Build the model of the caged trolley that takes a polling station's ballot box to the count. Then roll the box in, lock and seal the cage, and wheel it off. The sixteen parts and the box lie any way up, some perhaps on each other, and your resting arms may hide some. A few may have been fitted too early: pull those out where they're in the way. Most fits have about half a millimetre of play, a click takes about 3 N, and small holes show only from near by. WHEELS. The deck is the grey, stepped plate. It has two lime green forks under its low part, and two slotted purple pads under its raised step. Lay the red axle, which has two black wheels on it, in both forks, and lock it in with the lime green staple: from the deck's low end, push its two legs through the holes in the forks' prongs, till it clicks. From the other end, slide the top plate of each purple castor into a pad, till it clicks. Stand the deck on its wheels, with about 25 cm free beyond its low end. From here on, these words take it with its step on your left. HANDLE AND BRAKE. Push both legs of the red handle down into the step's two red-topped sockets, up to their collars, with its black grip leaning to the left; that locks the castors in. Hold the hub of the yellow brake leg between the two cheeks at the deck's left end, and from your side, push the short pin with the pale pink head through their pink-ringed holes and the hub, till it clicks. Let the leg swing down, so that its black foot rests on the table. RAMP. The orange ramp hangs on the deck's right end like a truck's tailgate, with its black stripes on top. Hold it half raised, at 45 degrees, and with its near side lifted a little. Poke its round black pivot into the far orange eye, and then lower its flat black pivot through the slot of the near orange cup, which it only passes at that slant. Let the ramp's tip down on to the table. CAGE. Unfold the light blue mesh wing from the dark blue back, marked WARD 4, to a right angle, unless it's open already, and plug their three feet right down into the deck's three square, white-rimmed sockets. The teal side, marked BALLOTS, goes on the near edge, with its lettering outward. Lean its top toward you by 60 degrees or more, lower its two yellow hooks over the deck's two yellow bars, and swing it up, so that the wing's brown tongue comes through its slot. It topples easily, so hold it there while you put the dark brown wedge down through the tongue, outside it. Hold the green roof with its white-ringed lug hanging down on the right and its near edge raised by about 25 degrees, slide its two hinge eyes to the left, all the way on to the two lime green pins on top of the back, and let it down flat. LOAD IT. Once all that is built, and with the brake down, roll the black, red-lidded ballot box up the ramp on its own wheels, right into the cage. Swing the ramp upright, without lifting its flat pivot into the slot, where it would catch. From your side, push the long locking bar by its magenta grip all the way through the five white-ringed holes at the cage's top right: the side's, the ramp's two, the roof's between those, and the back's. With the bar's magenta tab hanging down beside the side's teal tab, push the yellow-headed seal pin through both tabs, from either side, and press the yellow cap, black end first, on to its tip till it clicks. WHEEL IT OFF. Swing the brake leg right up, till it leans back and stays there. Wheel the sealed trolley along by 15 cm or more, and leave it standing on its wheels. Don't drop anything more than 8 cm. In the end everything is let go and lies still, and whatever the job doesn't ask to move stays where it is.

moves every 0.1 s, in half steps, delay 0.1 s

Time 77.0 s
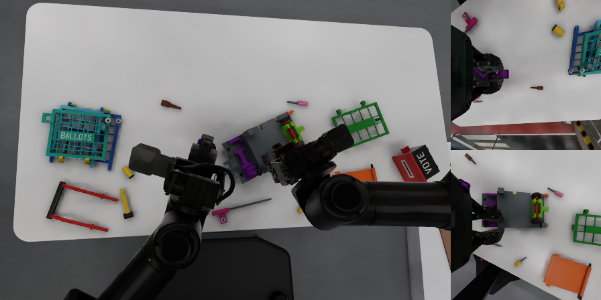C576 R564701275504600504548502412016e632613244 L523697286517589542518456588021e470649185

L524496501482470478490
L522498501482470480490
L522498501482470480490e520500531
L520498500482470480490e508496537
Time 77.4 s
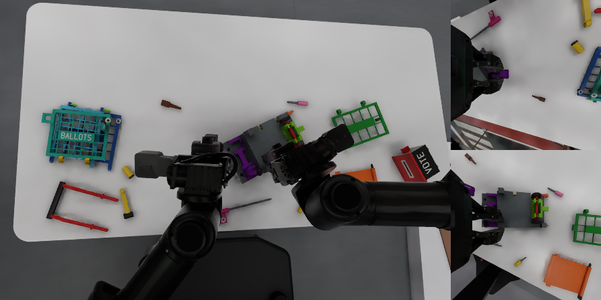C576 R564701275504600504548502412016e632613244 L528697285524592532489470595021e480652188

L520496502484474482490
L516498502490486488490
L512498501490484488490
L510500500485478486490e498494528
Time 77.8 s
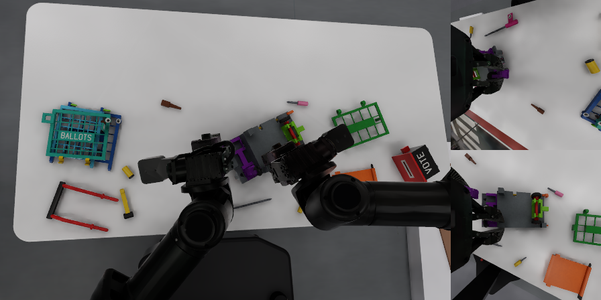C576 R564701275504600504548502412016e632613244 L531697285529592527473480594021e482651193

L512498501489482487490e489490532
L507496506490482490490
L513498499485478484490
L512498501487480485490
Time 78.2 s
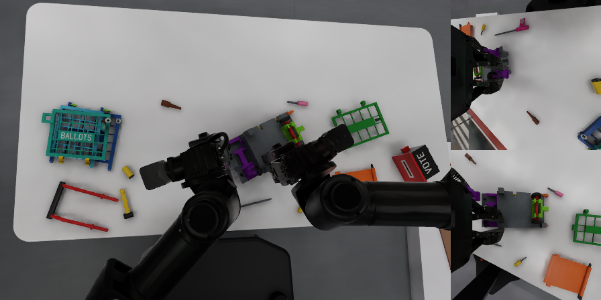C576 R564701275504600504548502412016e632613244 L534697284535591522458494591021e483650197

L505498503492486490490e489492520
L502500502497492495490e480490518
L495498505
hold
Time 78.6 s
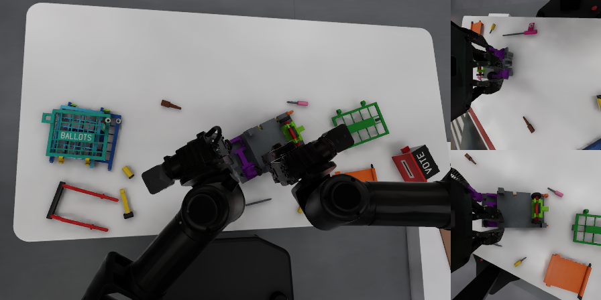C576 R564701275504600504548502412016e632613244 L535697284538590522452498588021e483650199

hold
hold
L502504500
L506508501498500498490
L510512500
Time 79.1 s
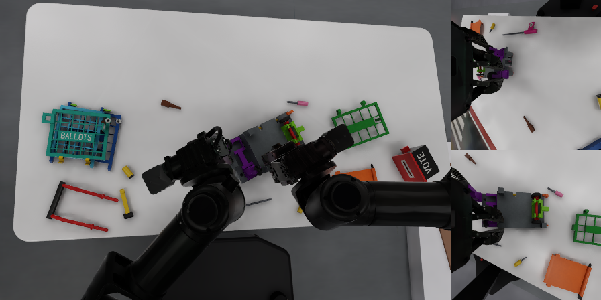C576 R564701275504600504548502412016e632613244 L535697285538590522452498588021e482649200

L508512502499498496490e483494511
L508510500e476490515
L499502506
L508500508
